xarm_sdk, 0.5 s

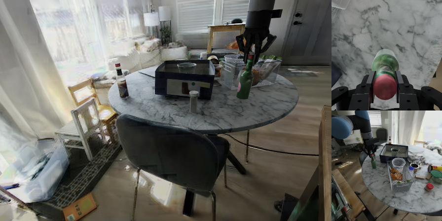R 430 -100 188, 0 0 -100, -99 13 0, 22. Camera 277 586 334, 58 -66 -49, -77 -63 -7
arm.set_servo_cartesian([430.4, -100.0, 188.1, -179.8, 0.1, -97.7])
arm.set_gripper_position(220)

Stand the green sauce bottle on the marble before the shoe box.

arm.set_servo_cartesian([430.7, -100.2, 176.4, -180.0, 0.1, -97.7])
arm.set_gripper_position(0)
